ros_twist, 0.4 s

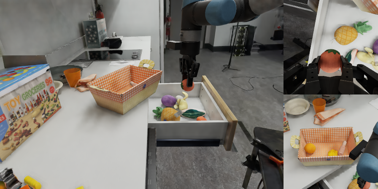R 484 -237 264, -2 12 -99, 56 -82 -11, 38. Camera 379 456 557, 36 -81 -45, -92 -39 -4

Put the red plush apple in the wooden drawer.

twist: {linear: {x: -0.023, y: -0.010, z: -0.224}, angular: {x: -0.14, y: -0.03, z: -0.02}}
gripper: {position: 0.000}
